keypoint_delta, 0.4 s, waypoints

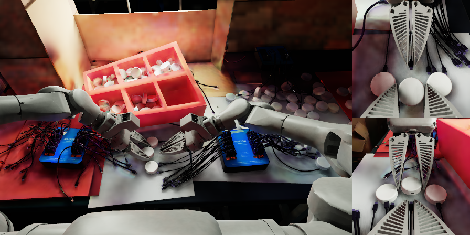R -64 769 489, -81 59 -5, -6 0 100, 8. L -129 770 486, 54 84 2, 5 0 -100, 48. Camera 801, -2 76 65, 100 2 0

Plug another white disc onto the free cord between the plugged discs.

R494500499500500508501500492 L517495504474512500487512479
